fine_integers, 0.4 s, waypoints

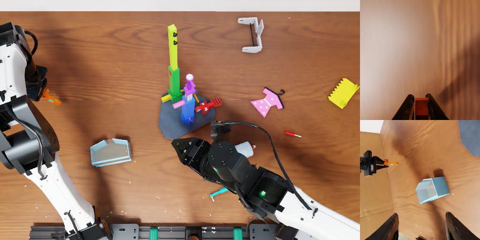R 213 36 187, 51 69 -52, -20 -49 -85, 39. L 396 466 90, -7 22 -97, 99 -14 -10, 10. Camera 29 36 909, 33 0 -94, 0 -100 0
21291,3589,18743,-20847,5377,-4500,3928,39627,46607,8967,-22200,-19076,-1346,973

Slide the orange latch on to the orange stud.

21884,6190,20543,-20048,6399,-4255,3940,38644,40605,11967,-22759,-21360,631,0
